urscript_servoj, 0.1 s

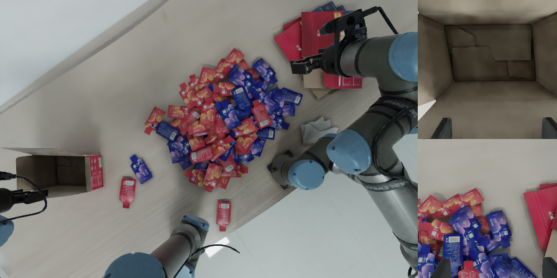R joints -88 -54 -112 -78 84 14, 345 -457 404, 44 -11 -89, -25 -97 0, 88. L joints -56 -104 -86 -80 92 73, 559 528 249, 0 0 -100, -63 -78 0, 88. Camera 302 -66 999, 4 -3 -100, -60 -80 0
servoj([-1.5351, -0.9479, -1.9574, -1.3680, 1.4662, 0.2525]) # right
rq_move(0) # right
servoj([-0.9775, -1.8105, -1.4948, -1.4021, 1.5983, 1.2678]) # left
rq_move(0) # left

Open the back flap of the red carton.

servoj([-1.5811, -0.9485, -1.9573, -1.3674, 1.4669, 0.2504]) # right
servoj([-0.9492, -1.7876, -1.5231, -1.3934, 1.5975, 1.2955]) # left
